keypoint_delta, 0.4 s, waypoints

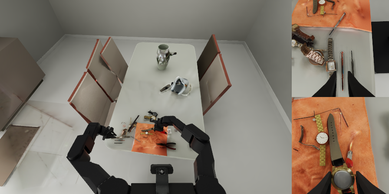R 42 1150 596, -51 86 9, 20 2 98, 34. L -295 1118 509, 73 68 -2, -3 1 -100, 16. Camera 1200, -3 77 64, 100 3 0

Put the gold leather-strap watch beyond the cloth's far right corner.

R506477506504498538491496471 L500500500501499496501499505
